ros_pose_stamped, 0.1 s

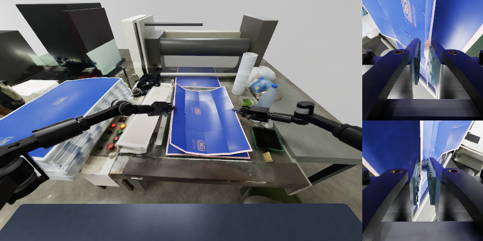R 782 -377 86, 69 62 -37, 1 50 87, 9. L 768 52 114, 65 -55 -52, 2 69 -72, 9. Base. Camera 110 1 647, 71 0 -70, 0 -100 -1
right_pose: {position: {x: 0.7818, y: -0.3767, z: 0.0858}, orientation: {x: 0.190, y: 0.806, z: 0.462, w: 0.319}}
right_gripper: {position: 0.0087}
left_pose: {position: {x: 0.7677, y: 0.0518, z: 0.1135}, orientation: {x: -0.129, y: 0.861, z: -0.370, w: 0.324}}
left_gripper: {position: 0.0087}
base: {forward: 0.0000, left: 0.0000, turn_left: 0.000}

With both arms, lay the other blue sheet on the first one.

right_pose: {position: {x: 0.7818, y: -0.3801, z: 0.0797}, orientation: {x: 0.190, y: 0.806, z: 0.462, w: 0.318}}
right_gripper: {position: 0.0000}
left_pose: {position: {x: 0.7676, y: 0.0506, z: 0.1079}, orientation: {x: -0.127, y: 0.862, z: -0.369, w: 0.325}}
left_gripper: {position: 0.0000}
base: {forward: 0.0000, left: 0.0000, turn_left: -0.001}
